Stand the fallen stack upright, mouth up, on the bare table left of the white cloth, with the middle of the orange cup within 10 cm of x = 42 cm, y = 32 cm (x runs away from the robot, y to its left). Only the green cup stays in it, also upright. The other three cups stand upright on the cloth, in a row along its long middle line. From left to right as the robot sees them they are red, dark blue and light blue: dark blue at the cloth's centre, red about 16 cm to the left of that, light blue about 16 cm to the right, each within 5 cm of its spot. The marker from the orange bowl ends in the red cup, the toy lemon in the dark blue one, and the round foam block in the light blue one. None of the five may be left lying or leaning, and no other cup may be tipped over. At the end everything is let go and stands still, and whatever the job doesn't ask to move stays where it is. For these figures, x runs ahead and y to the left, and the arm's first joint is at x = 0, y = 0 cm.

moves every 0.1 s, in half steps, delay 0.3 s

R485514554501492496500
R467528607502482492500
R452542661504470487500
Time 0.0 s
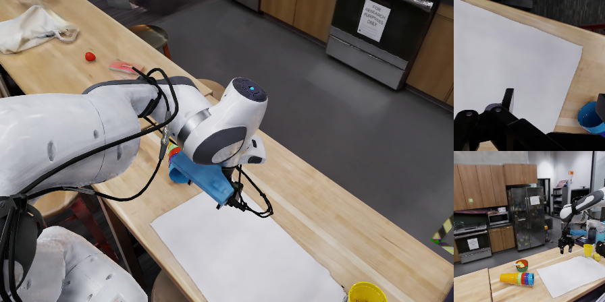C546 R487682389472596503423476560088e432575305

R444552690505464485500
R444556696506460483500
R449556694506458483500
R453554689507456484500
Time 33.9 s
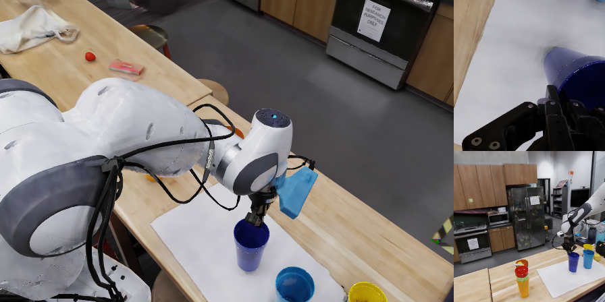C546 R521703384498600496452495412005e449573321

R498542499
R500540500
R503532503
R503520503
R504510506506500496495
R504508506506500496531
R504506506506500496531
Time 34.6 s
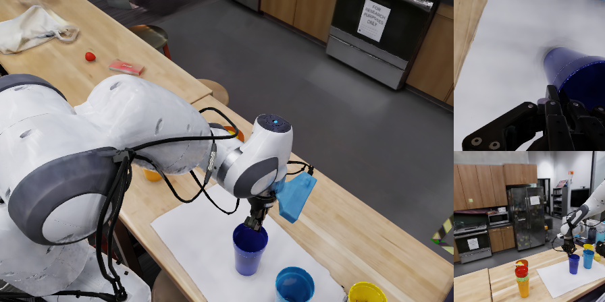C546 R521707383496600494452493412006e451573323

R501508503503500497529
R497506501503500499519
R495458503503500499509
R492412506
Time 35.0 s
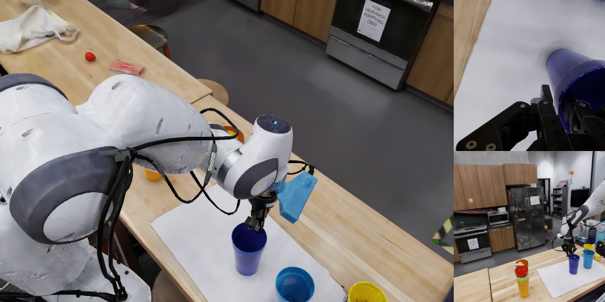C546 R522708384497600495452494412027e451573323

R475400524
R457404536
R419424568
R391444595
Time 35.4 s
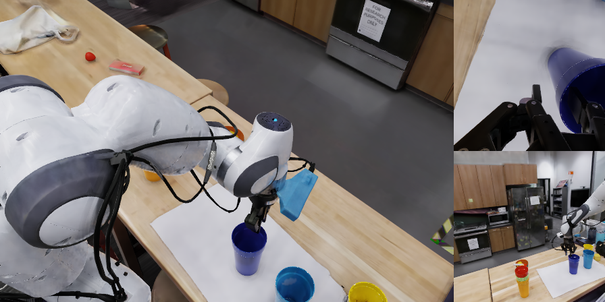C546 R522704385498600497453496412036e450573322

R369452617494504500500
R362452627494504500500
R367452625494504500500
R376454622494506500500
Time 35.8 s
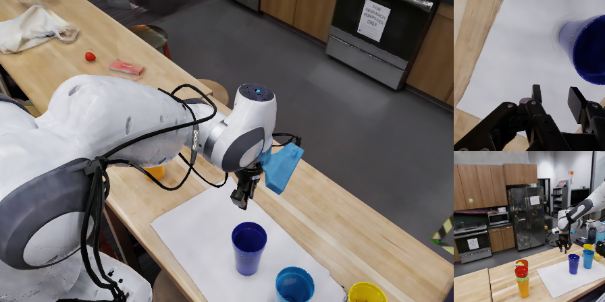C546 R508693400498600499455498411036e445573317

R383460620492506499500
R388464619491506501500
R389470622491506501500
R388472625491506501500
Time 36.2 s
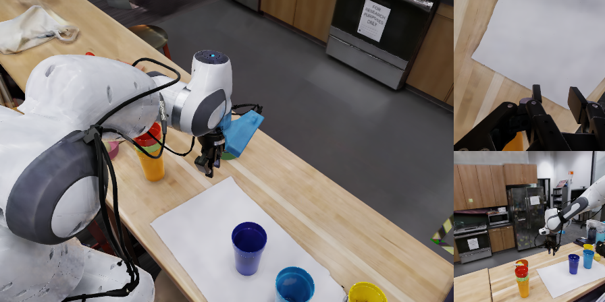C546 R487686420498600500456499410036e444572321

R387476627490506499500
R384478629490506499500
R386484629490506499500
R387490627492508499500
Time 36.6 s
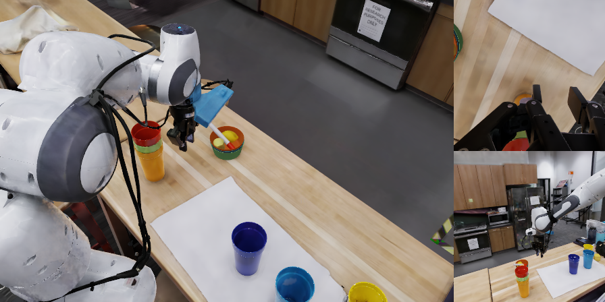C546 R469682439498600500457499410036e443573331

R401498615492508499500
R413504604492508499500
R452506562490508499500
R485504527490508499500
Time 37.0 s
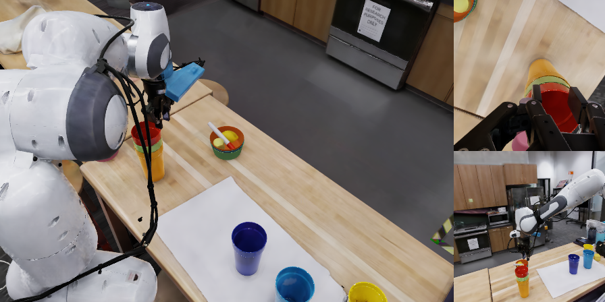C546 R451680458498600500457499410036e443575344

R505500504492508499500
R511494493492508498500
R509490490494506498500
R507490492494506498500
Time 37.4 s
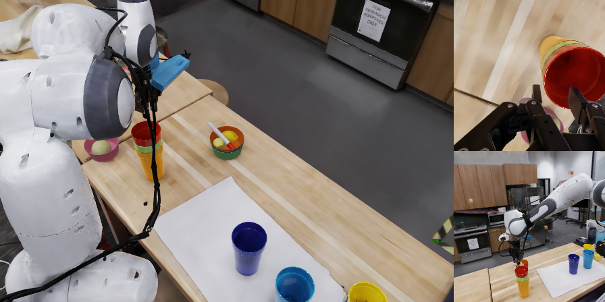C546 R444682466497600498457497410036e442578353

R507492492494506498500
R508492490494506498500
R507492492494506498500
R504494495
hold
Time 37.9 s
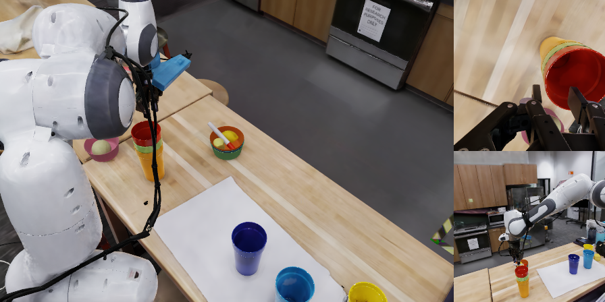C546 R445681466497600497455496411036e442578353

hold
hold
R504502501
R504502501
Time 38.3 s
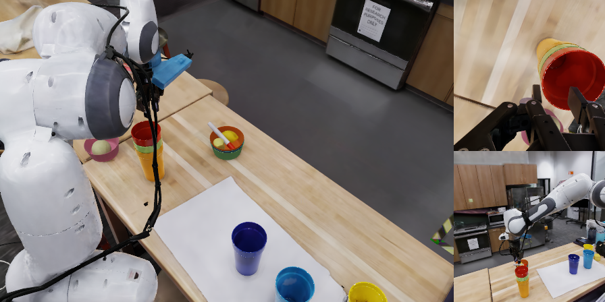C546 R445680465497600496454495412036e443578353

R504502501
hold
hold
hold
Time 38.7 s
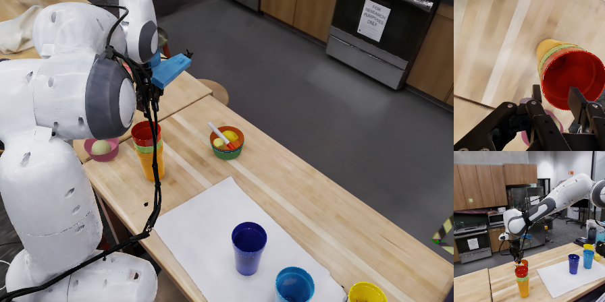C546 R445680465498600496454495412036e443578354

hold
R501534509
R505566516
R504580514
R501582511
R500564506
R499548502506500500500
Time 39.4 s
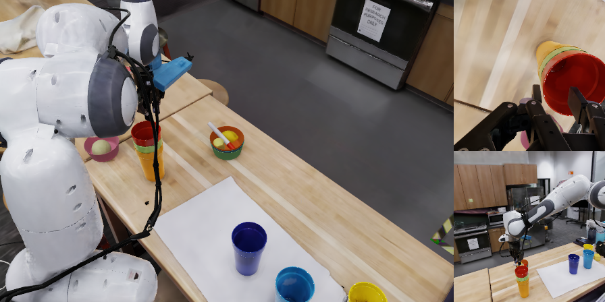C546 R446686465498600494454493412036e443579356

R499526502506500500500
R500512500507500498500
R500506500507500498464
R500506500506500500464
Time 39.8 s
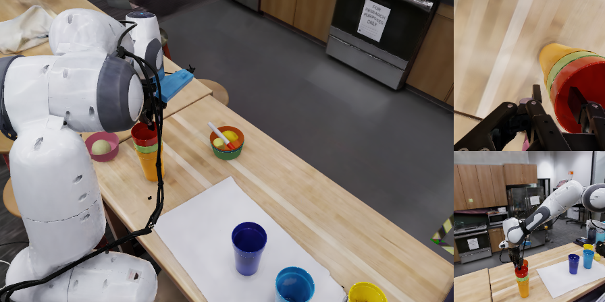C546 R446694466498600493454492412036e444581361

R498506499506500500466
R498506499506500500477
R499504497506500500488
R499502496504500499494
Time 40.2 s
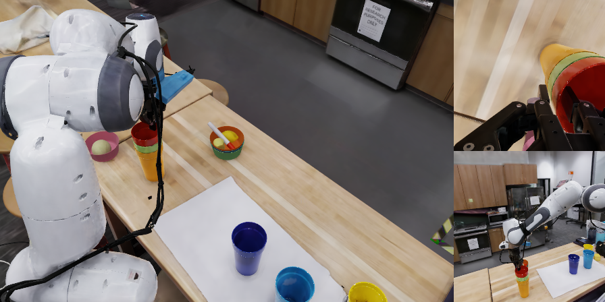C546 R446695467498600493454493412013e444581361

R499502497504500499494
R501502498502500501494
R500444500
R500386500
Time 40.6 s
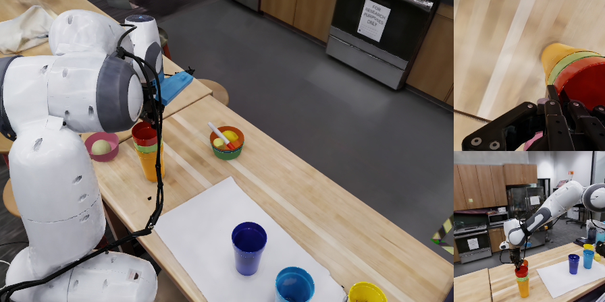C546 R445695466498600495454495411006e443581360

R500330500
R499294496
R499298489
R500316487493500502495
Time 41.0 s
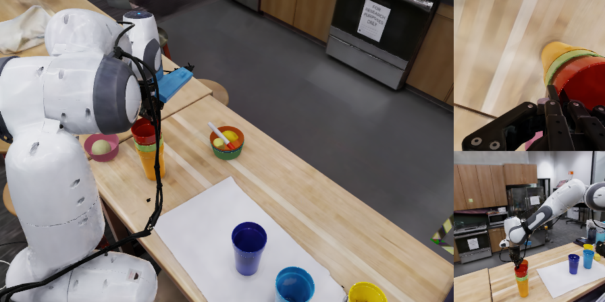C546 R446687467499600498454498411006e443579356

R514358471492500504495
R528390459492500504495
R565430422491500503495
R597454389491496503495
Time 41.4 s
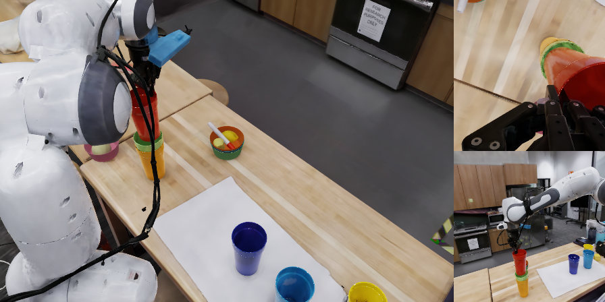C546 R447659466500600500454500411006e442576347

R621502363492494504495
R629542344494494504495
R617580349494494504495
R603604363499494504495
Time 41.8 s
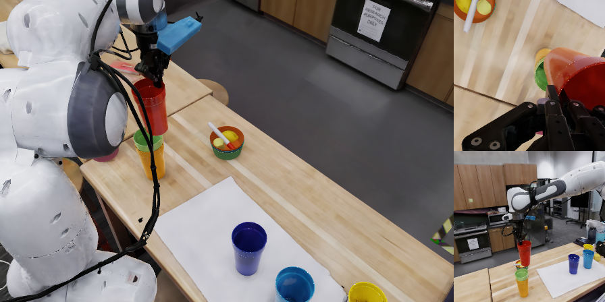C546 R460652456500600498452498412006e443574339

R588616377499492502495
R583620388499492502495
R578620397501492503495
R577620405501492503495
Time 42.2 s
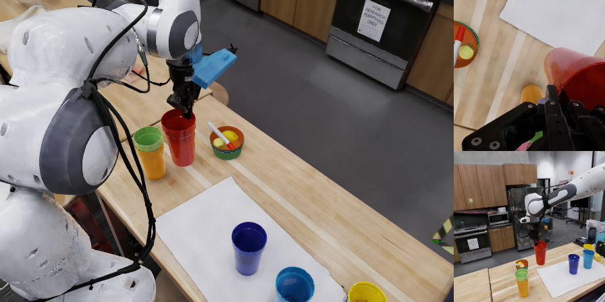C546 R479667436499600496451496413006e443572329

R572618414501494503495
R567616423501494503495
R549600447499494502495
R536588468499494502495
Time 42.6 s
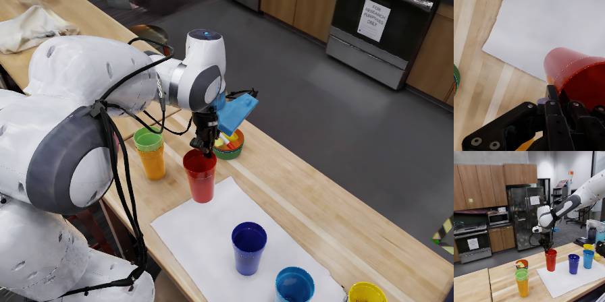C546 R491688421499600496451496413006e445572326

R516552495497494501495
R502524513497494501495
R501502517499494502495
R501492517499494502495
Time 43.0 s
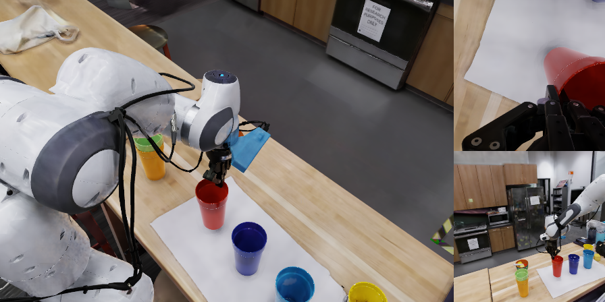C546 R497703413498600496451496413006e447573329

R503488516
R504488514
R504488514
R504488514
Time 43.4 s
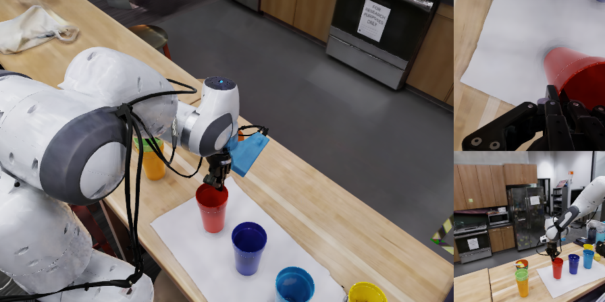C546 R496704414499600496452496412006e448573331

R503490511
R500494506
hold
hold
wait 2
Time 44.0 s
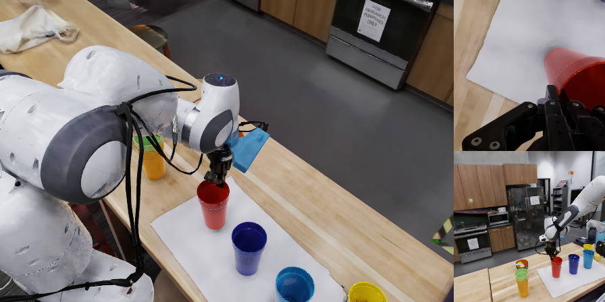C546 R497703416499600497454497411006e448573332

hold
hold
hold
hold
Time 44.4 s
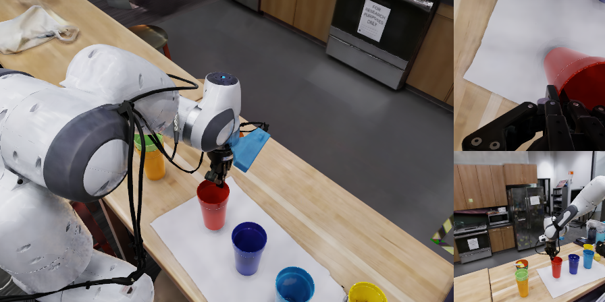C546 R497703416498600496454495411006e449573333

R500520500
R499542497
R498540499
R501532503
R503520505
R504510506506500496495
R504504506508500496531
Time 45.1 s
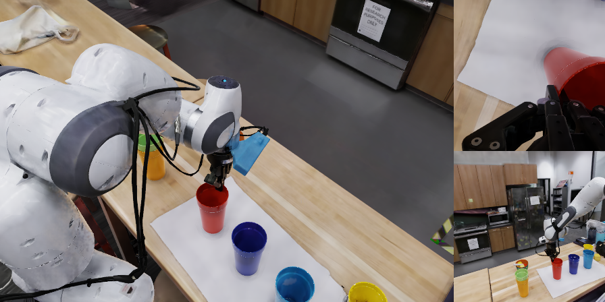C546 R496707415496600493454492412006e449573335

R504502506508500496531
R501504503505500497529
R499504497503500499519
R497450501501500498509
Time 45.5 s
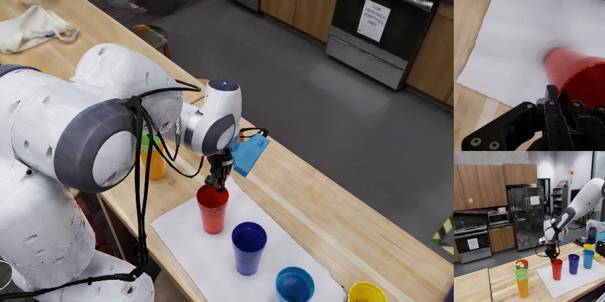C546 R497708416497600495454494411017e450574336

R496394505
R493372534497502495506
R488366557494504492506
R479406611489510484506
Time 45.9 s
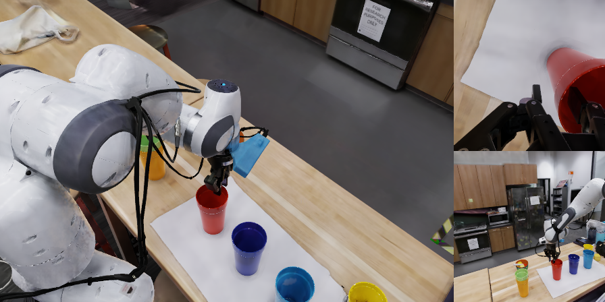C546 R497705416498600497454496411036e449573334

R473448655484514478500
R472492682480518472500
R478524697474520470500
R487544696472522470500
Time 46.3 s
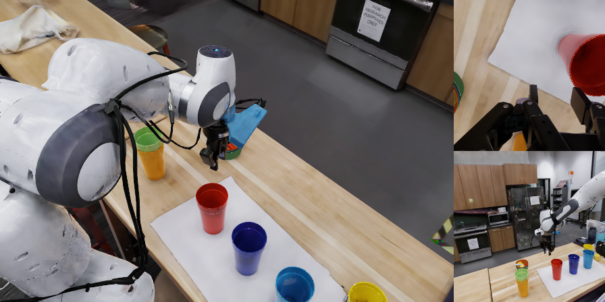C546 R493688430503600499452500412043e447574334

R495552696473524468500
R498558693474524469500
R499560689475524467500
R499568683476522469500
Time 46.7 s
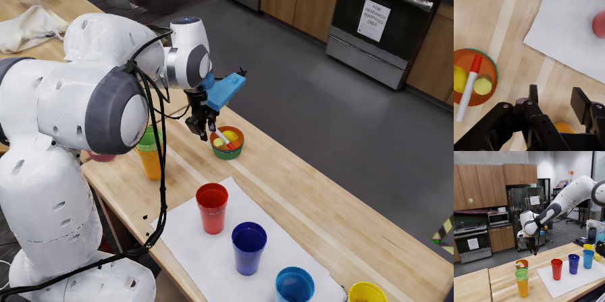C546 R487691457515598490447500415043e449581356

R500572675480520472500
R508556631484518478500
R513550620490516480500
R517542609494514481500
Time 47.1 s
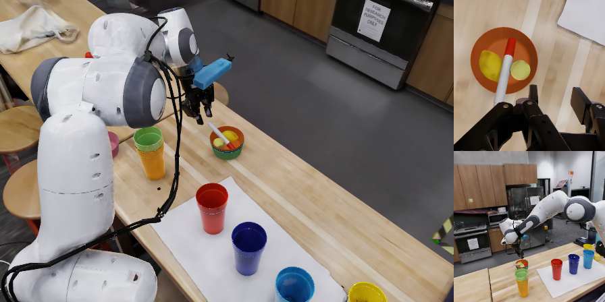C546 R483701481525594479441497419043e449598381

R517532577493514483500
R519522540495512488500
R520510509497510491500
R521496492498508493500
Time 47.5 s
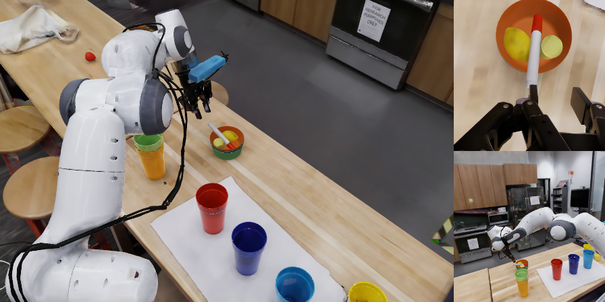C546 R482708497530592475439498421043e448618396

R521488488498508493500
R516488489498508493500
R516488489498508493500
R516490489498508493500
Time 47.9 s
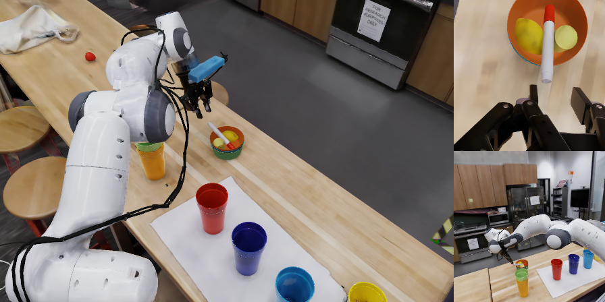C546 R482711500531592475439499421043e447626400

R516490489498508493500
R513492487497508495500
R508494488497506497500
R505496491
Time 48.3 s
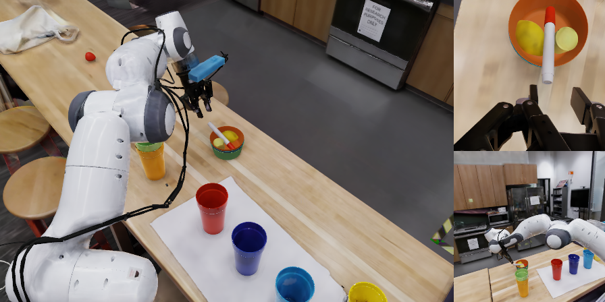C546 R483711500532591475438500422043e447626400

R499498496
hold
hold
hold
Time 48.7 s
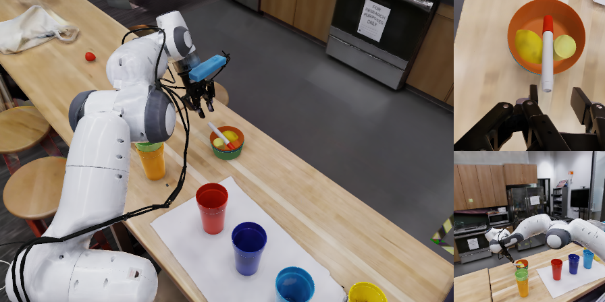C546 R484710498533590473436500423043e448626400

hold
hold
hold
hold
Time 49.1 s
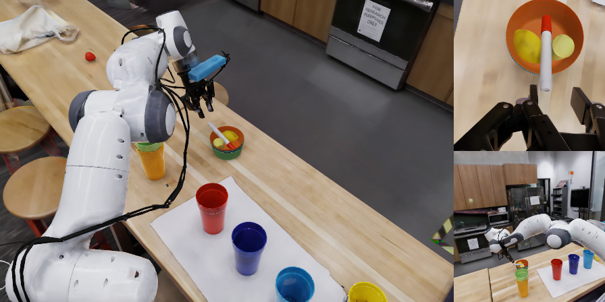C546 R484710498532591473436500423043e448626400

R513534492500504500500
R526570483500506500500
R529582482500506500500
R528584486
R519568494
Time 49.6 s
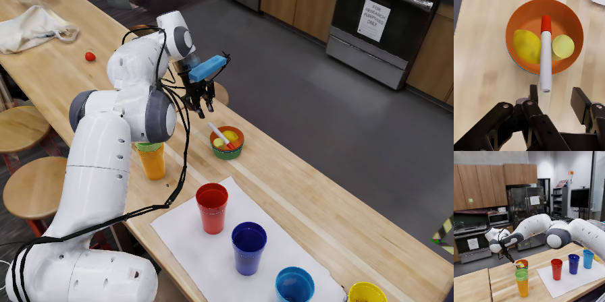C546 R485711497532590472435500424043e448626400

R511550497
R506530502
R503520505
R503514505
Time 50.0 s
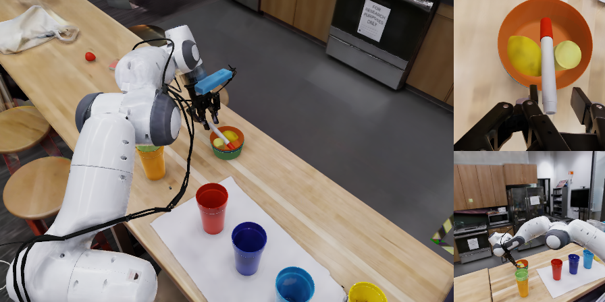C546 R489721494531590469433498426043e450628400

R504512508
R504512506504498499460
R504512506504498499460
R503512503503498499460
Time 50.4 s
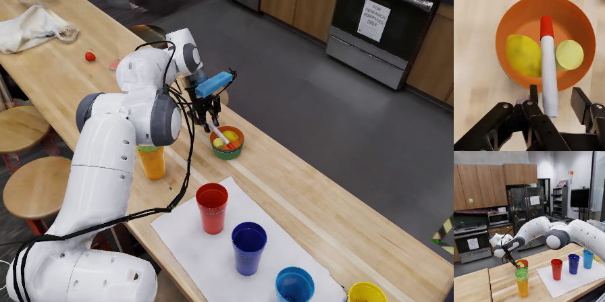C546 R489723494531590469433498426043e450628400

R504506501503500499471
R504502499501500498481
R503500499501500498484
R503500499500500500484
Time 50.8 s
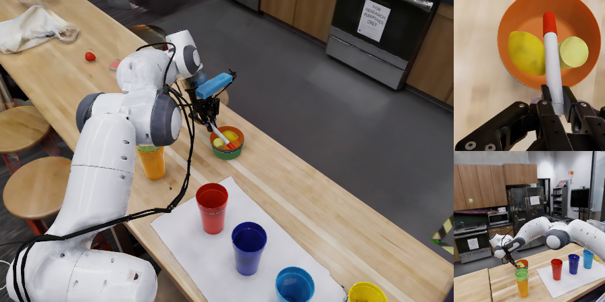C546 R489724494531591471433499425016e450628400

R501500498500500500484
R489456507
R478412516
R475376511503498505490
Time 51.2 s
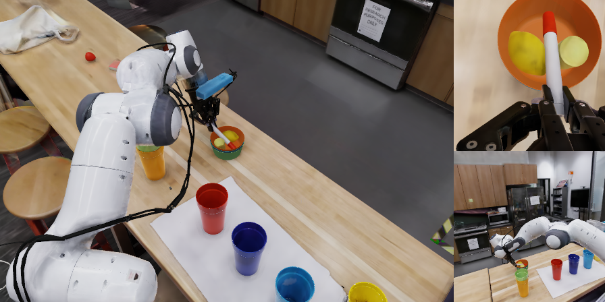C546 R489724495531591472433500425016e450627400

R473354500504496508490
R480336466509492518490
R482326431512488529490
R482330393517484539490
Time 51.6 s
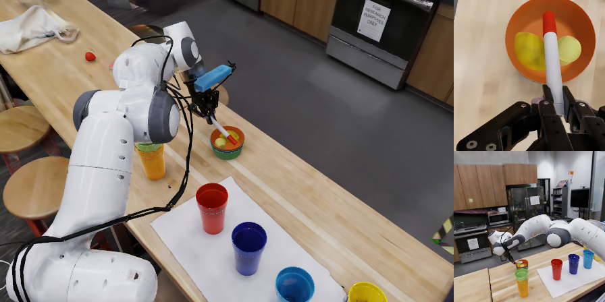C546 R488712498532591476434503425016e450621397

R484338369524482543490
R480360342527480547490
R473388319526478549490
R465426297522476549490
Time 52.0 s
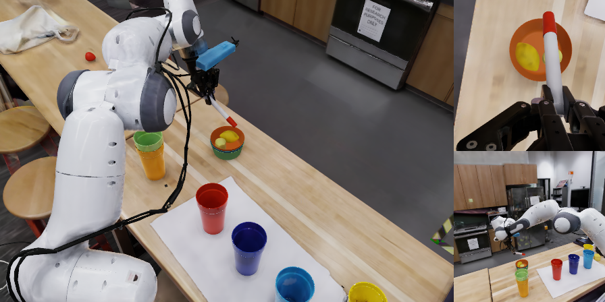C546 R488689493524596484436503423016e451604386

R462454288522474549490
R463470290522476547490
R469462305529476547490
R474458315530478543490
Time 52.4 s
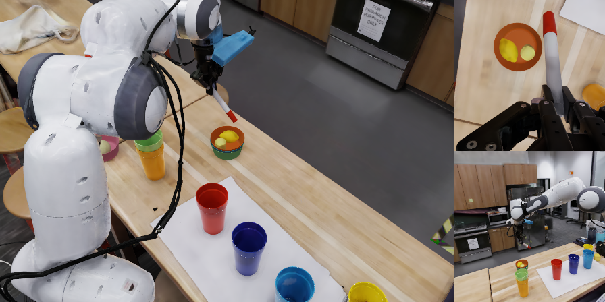C546 R489668472502600500442501419016e452582359

R476458322531478542490
R475468326527480538490
R471476331526480536490
R471486352522482530490
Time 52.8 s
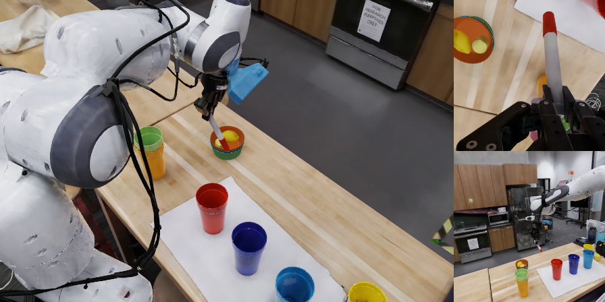C546 R488665438476597511450497414016e446573331

R472492373519484525490
R475500422516486516490
R480508464511490510490
R484506503509492505490
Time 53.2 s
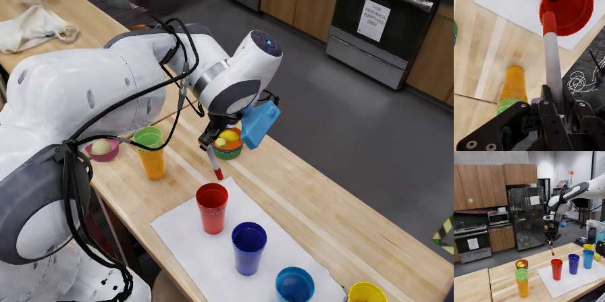C546 R487667415463591516454497411016e440573315

R493502529508492501490
R501492536509494499490
R505484537509494499490
R506480533508494501490
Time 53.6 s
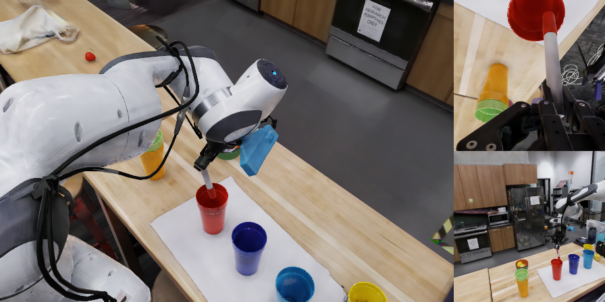C546 R484672405458589517456496410016e438574308

R507478532508494501490
R505478531508494501490
R505478531508494501490
R506478527506494500490
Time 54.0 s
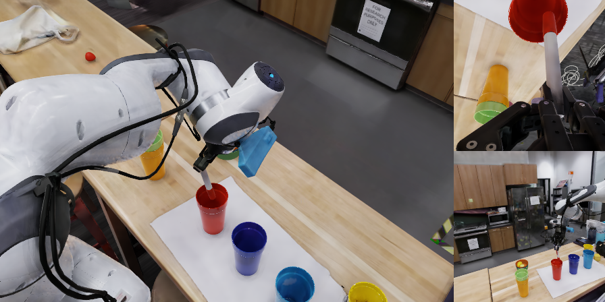C546 R484673406458589517456496410016e438573309

R508484520
R506490513
R503496503
hold
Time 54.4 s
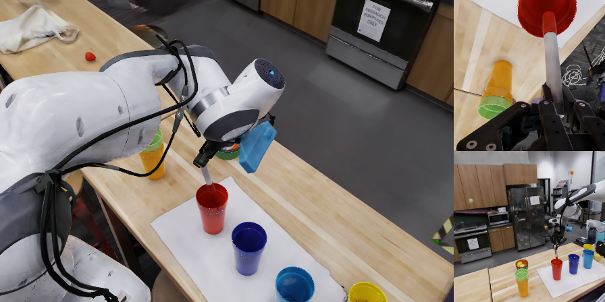C546 R484670409458589519458500409016e438573309

R496500494
R494498494
R494496494
R496496494
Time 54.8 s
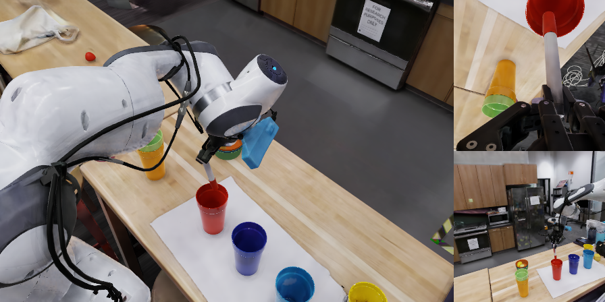C546 R485670411459589519458500409016e439573311

R497496497
R499498497
hold
hold
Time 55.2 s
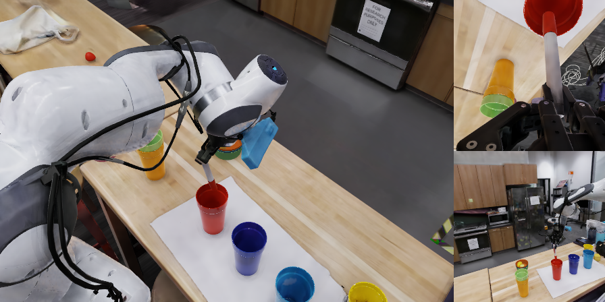C546 R484670410458589519459500409016e439573311

hold
R504552493
R509606490
R514646488
R521668488
R520660492
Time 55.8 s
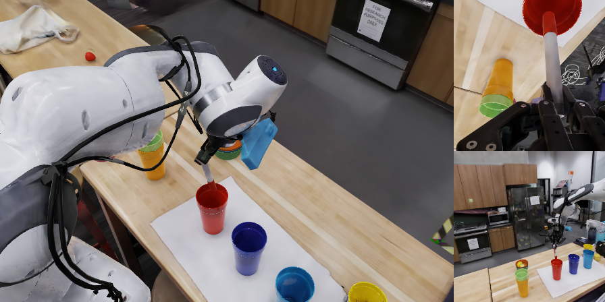C546 R484672410457588518459499409016e440573312

R519646494
R515618499
R515596501
R511572504
